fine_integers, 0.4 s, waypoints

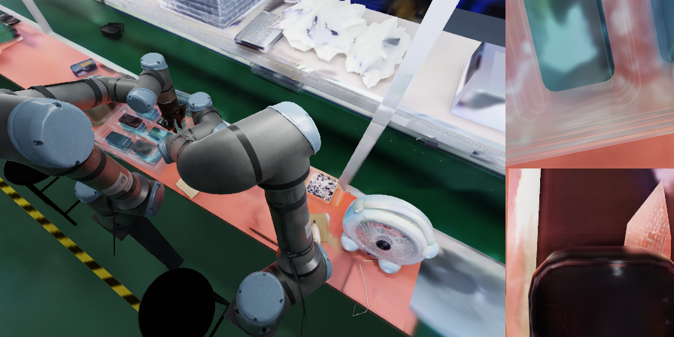R 374 148 37, 0 0 -100, 6 100 0, 69. L 375 318 119, 0 0 -100, 100 -7 0, 28. Camera -85 -344 944, 46 29 -84, 53 -85 -1
37350,14802,3710,983,31388,7,6944,37473,31760,11873,22954,21443,-50,2778

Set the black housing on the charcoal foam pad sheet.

37357,14815,3744,983,31388,7,8746,37477,31762,11876,22941,21449,-48,2826
